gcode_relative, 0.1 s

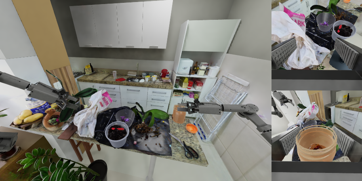R 532 -287 221, 38 89 -26, 87 -44 -24, 69. L 507 347 262, 36 -61 -71, -86 -51 -1, 79. Base. Camera 51 -2 594, 88 -1 -47, -1 -100 1

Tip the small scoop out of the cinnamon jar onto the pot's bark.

T1 G91 G1 X0.8 Y0.9 Z-0.9 A0.0 B0.0 C0.0 S58.0
T2 G91 G1 X0.0 Y0.0 Z0.0 A0.0 B0.0 C0.0 S80.6
